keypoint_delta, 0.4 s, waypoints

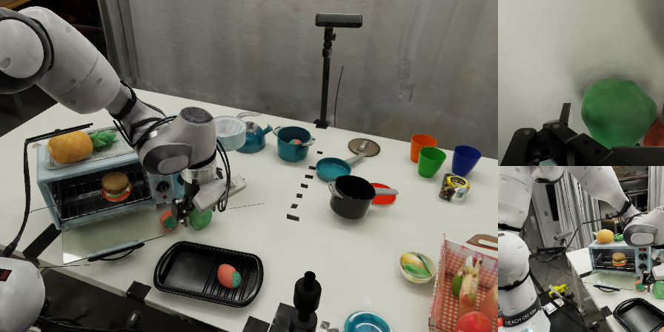R -138 755 765, -7 99 9, -77 0 -64, 88. Camera 783, 0 60 80, 100 0 0

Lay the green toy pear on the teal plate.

R500505500497500496504500501
